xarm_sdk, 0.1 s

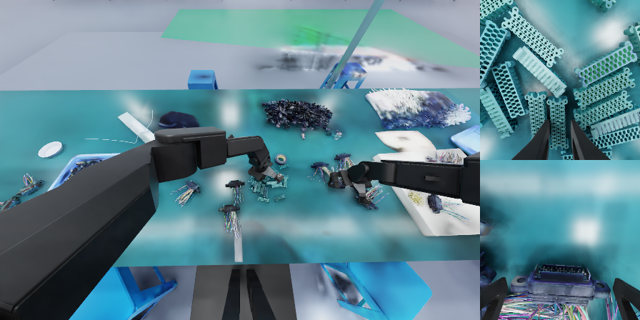R 433 -448 29, 1 -1 -100, 1 100 -1, 100. L 469 -80 23, -14 -18 -97, -76 64 -1, 20. Base. Camera 219 25 628, 50 0 -87, 0 -100 0
right.set_servo_cartesian([433.5, -447.7, 29.3, -179.6, 0.9, 179.5])
right.set_gripper_position(846)
left.set_servo_cartesian([469.3, -80.1, 23.3, -179.4, -13.1, -130.3])
left.set_gripper_position(167)
base.move(0.0, 0.0, 0.0)

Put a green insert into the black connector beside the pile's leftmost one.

right.set_servo_cartesian([435.8, -447.3, 24.6, -179.3, 0.7, 179.7])
right.set_gripper_position(848)
left.set_servo_cartesian([468.1, -81.9, 22.6, -179.4, -14.8, -130.2])
left.set_gripper_position(178)
